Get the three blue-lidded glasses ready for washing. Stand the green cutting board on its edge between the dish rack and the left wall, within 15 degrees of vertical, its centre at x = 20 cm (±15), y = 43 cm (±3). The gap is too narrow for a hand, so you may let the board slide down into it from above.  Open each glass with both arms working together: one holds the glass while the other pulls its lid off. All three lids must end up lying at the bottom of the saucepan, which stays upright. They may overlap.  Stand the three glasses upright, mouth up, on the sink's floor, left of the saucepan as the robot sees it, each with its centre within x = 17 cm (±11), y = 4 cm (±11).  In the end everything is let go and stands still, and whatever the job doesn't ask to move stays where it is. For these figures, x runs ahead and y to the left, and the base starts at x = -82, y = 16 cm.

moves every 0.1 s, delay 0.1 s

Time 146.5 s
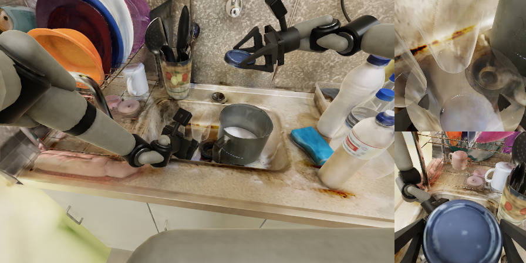C544 R525556374406533493492497600082e598520292 L494626364548557567581501442075e445526297

L503502498
L503501498
L503501499
L502501499
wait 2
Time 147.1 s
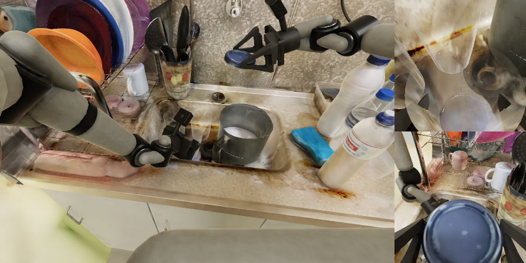C544 R525556374406533493492497600082e598520292 L495626364548557566581501441075e445527297

hold
L500500499500500501516
L500500499500500500516
L501500500500500500513
hold
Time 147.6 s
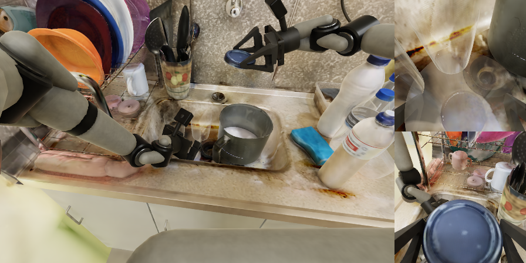C544 R525556374406533493492497600082e598520292 L495626364548557566580501441089e445527297

hold
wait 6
L502494502500501500500e499496499
L510479507500506500500e497487496
L519455514501512501500e494474491
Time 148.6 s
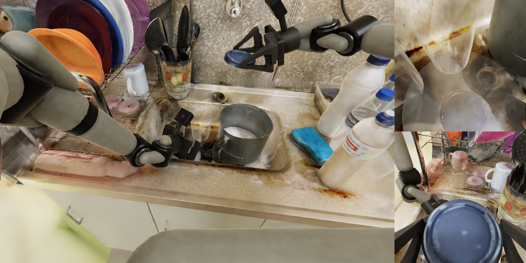C544 R525556374406533493492497600082e598520292 L498625363551559563578500438089e445524296

L524430520504516502500e491461486
L524414520506518503500e491455480
L520410513506518506500e490454476
L515409507506517508500e491457473
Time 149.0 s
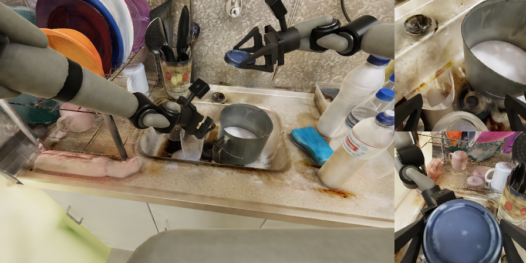C544 R525556374406533493492497600082e598520292 L509596369563559551560506420089e442511290

L510416503506515509500e492462472
L504432499506510508500e494470476
L500457498504505506500e496481483
L498482498502502503500e498491492
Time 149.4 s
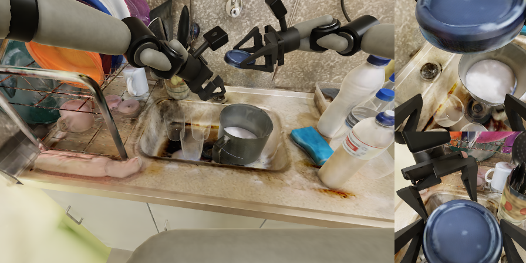C544 R525556374406533493492497600082e598520292 L513569370564562545545518412089e440500283

L497495499
L498497499
L498497499
L498497499
L498498499
L499499499
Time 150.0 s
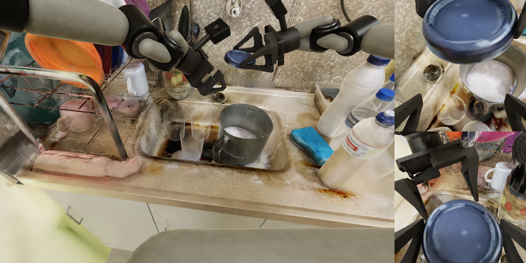C544 R525556374406533493492497600082e598520292 L512569370563563545545518412089e440499281

hold
L500498500
L499498500
hold
hold
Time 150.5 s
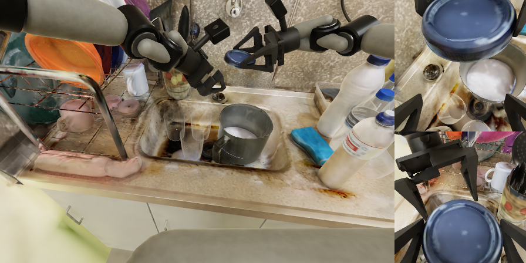C544 R525556374406533493492497600082e598520292 L512568370563563545545518412089e440499281

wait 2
R506509494501499494490e501495497
R519530482501496480490e503486490
R534544473501494470490e505479484
R534530479502496476490e504481485
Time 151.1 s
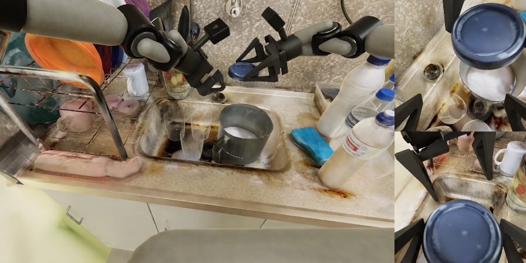C544 R532568368417554489487500599082e599517290 L512568370563563545545518412089e440499281

R518509491501498490490e502489492
R504498498
R499498499
hold
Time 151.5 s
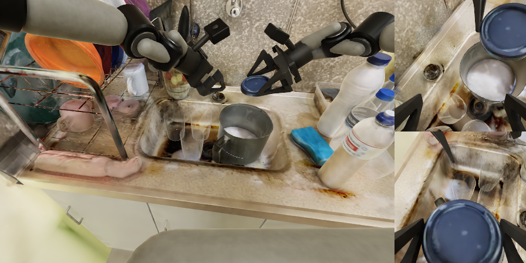C544 R537571365422562489486500599082e598515288 L512568370563563545545518412089e440499281

hold
R497512502500500498490e496502505
R491545507499502494490e488512516
R485583510499504489490e478524528
R479609505499503485490e470535534
R476609498501500485490e465537532
